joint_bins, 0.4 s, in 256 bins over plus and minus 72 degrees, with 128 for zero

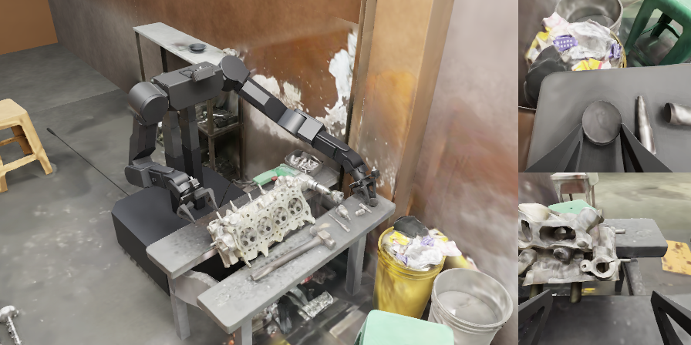R joints 14 5 -3 -123 -6 -1 41, 371 -232 117, 93 -1 -38, -2 -100 -2, 99. L joints 47 -30 -30 36 40 -11 -33, 660 402 26, 70 -4 -71, -6 -100 0, 36. Camera 1494 -986 1219, -61 56 -56, 67 74 0

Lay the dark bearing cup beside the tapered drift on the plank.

128 128 128 128 128 128 128 253 128 128 128 128 128 128 128 125
